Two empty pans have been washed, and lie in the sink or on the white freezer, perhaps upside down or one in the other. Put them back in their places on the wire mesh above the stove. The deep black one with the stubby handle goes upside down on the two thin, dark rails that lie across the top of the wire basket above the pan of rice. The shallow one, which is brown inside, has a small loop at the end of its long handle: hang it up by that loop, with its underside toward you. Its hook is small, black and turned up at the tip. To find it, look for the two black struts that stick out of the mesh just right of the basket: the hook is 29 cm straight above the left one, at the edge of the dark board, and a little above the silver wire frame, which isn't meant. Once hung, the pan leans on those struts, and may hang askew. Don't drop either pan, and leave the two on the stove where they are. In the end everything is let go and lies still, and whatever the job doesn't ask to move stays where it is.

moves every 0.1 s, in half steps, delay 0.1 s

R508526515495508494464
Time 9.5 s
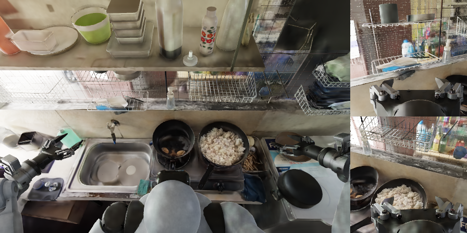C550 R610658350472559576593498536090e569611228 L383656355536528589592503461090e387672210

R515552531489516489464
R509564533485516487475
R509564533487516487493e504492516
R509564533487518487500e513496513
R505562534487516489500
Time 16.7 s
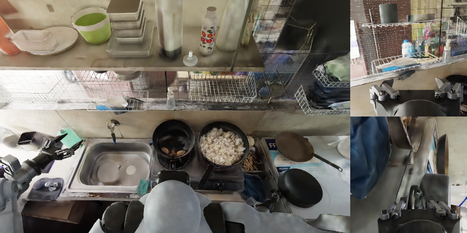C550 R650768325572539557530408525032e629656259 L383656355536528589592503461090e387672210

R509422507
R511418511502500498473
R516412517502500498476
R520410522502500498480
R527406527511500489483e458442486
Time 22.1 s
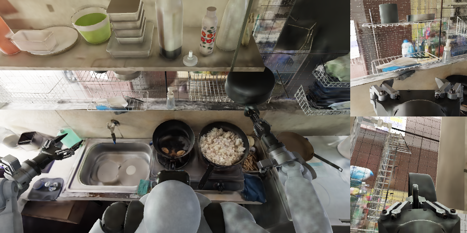C550 R577638380469486594485403481011e568608234 L383656355536528589592503461090e387672210

R468494537495498509490
R465488550491500511490
R458498559487498509490e521490530
R470498539493498507490e537506512
R473494535495498509490
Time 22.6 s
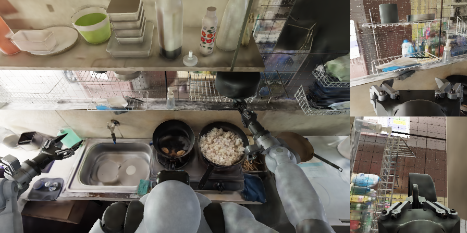C550 R567637390468491594492401488011e571606239 L383656355536528589592503461090e387672210

R476498541493500509490
R474504539493498507490e519492530
R484502526494500505490e524502516
R493508515497500506490
R497514512
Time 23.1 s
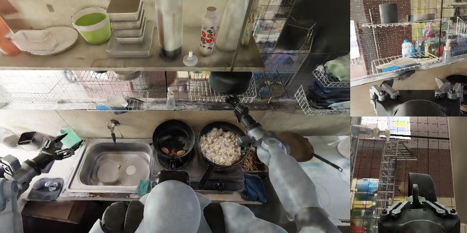C550 R562638397468495595496400493011e575605244 L383656355536528589592503461090e387672210

R499518510
R499516506
R500514502
R502512502
R504512502
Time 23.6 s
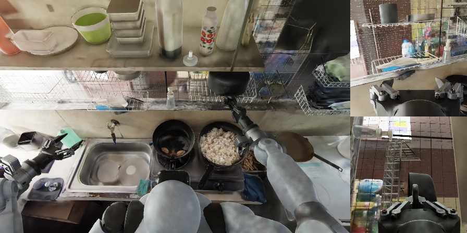C550 R561642399468495594497400493011e577605247 L383656355536528589592503461090e387672210

R504514502
R504514502
R504508502
R506504501
R504500502
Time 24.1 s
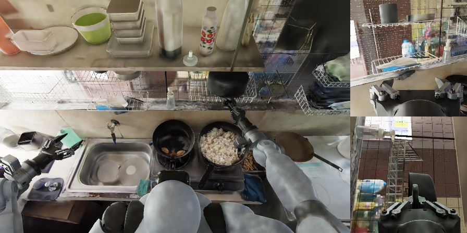C550 R561645399468495595497400494011e578605248 L383656355536528589592503461090e387672210

R504500502
R504500502
R504500502
R504500502
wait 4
R502502500
R500508500
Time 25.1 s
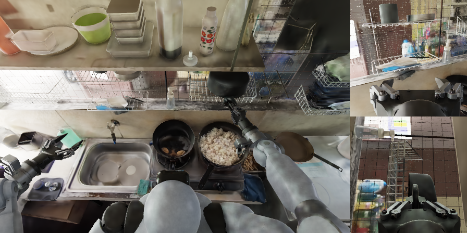C550 R562645399468494595498400493011e579605248 L383656355536528589592503461090e387672210

R500512500
R496512498
R498508498498498500530
R498508498498498500530
R498510500498500500524
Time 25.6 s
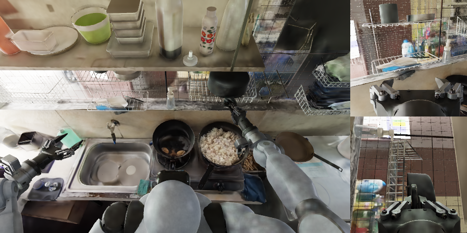C550 R562644399468492594499400492034e580605249 L383656355536528589592503461090e387672210

R496516498496500498507
R492518499
R494514499
R496508498
R498506500
